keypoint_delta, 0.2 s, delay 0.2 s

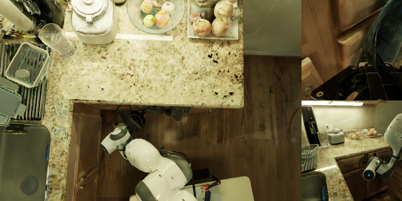R -29 1279 76, 60 53 60, 71 -1 -70, 9. Camera 1044, 1 99 12, 100 -1 0

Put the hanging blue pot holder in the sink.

R494462459503504494492504506
